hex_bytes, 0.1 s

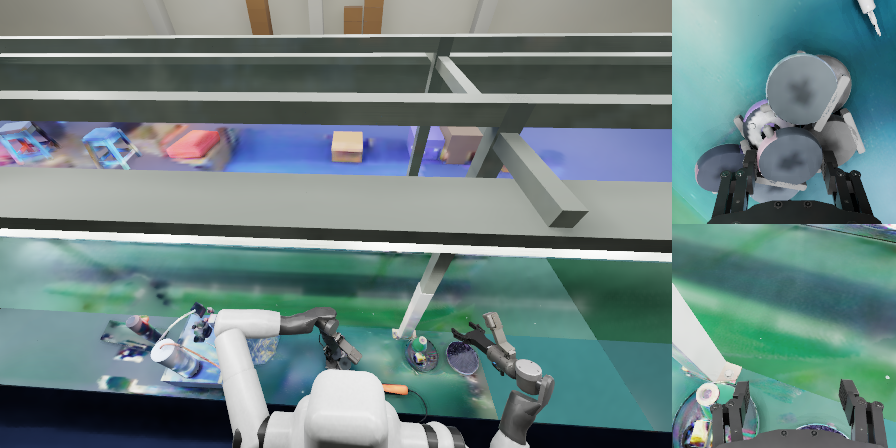R 473 987 384, -26 57 78, 95 2 30, 72. L -20 1159 349, 11 99 -9, -62 0 -78, 52. Camera 1203, -1 72 69, 100 1 0

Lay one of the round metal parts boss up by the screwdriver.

80080080080080080000080E80379380F8217EAD88
